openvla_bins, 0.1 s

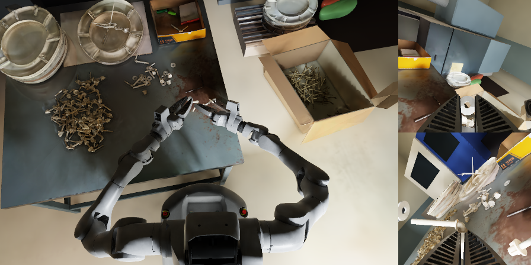R -9 -133 1401, -84 -42 35, 46 -22 86, 5. L -51 -148 1300, 53 -68 51, 84 31 -45, 21. Camera 1389, 0 -34 -94

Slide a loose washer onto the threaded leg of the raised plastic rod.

128 128 128 128 128 128 0 125 130 130 128 132 128 35
